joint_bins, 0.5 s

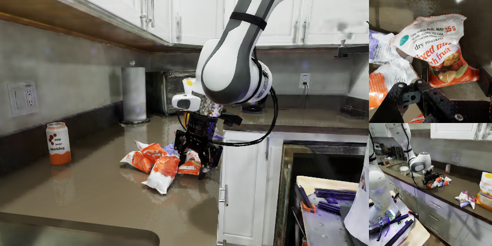R joints -2 2 2 -159 20 173 -87, 431 -23 15, 20 3 -98, -91 38 -18, 72. Camera 237 529 282, 35 -91 -22, -93 -36 0

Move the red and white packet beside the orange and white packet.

126 104 125 123 107 109 145 234
